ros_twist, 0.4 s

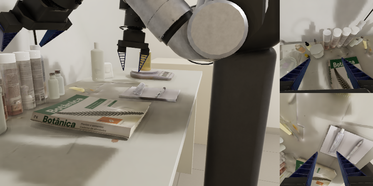R 321 -208 101, 12 4 -99, -92 -38 -12, 60. L 430 222 217, 79 -12 -61, -13 -99 3, 103. Camera 15 656 244, 29 -92 -26, -95 -30 0

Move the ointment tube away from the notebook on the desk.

right_twist: {linear: {x: -0.041, y: 0.004, z: -0.044}, angular: {x: -0.04, y: 0.22, z: -0.48}}
right_gripper: {position: 0.060}
left_twist: {linear: {x: 0.000, y: 0.000, z: 0.000}, angular: {x: 0.00, y: 0.00, z: 0.00}}
left_gripper: {position: 0.103}
